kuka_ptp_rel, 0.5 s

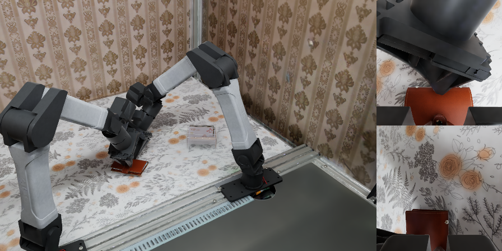R joints 29 114 72 -29 -39 -2, 277 -31 26, -9 67 -74, 59 -56 -58, 0. L joints -53 99 58 -16 -6 -8, 240 10 33, 41 -37 -83, -68 -73 -1, 19. Camera -630 252 762, 74 -39 -55, -47 -88 0

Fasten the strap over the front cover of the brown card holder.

R: PTP_REL {A1 -0.51, A2 -0.07, A3 1.55, A4 -2.12, A5 -0.10, A6 -0.67}
L: PTP_REL {A1 -0.19, A2 0.03, A3 -0.33, A4 0.03, A5 -0.41, A6 0.01}
L: GRIP(15.7)
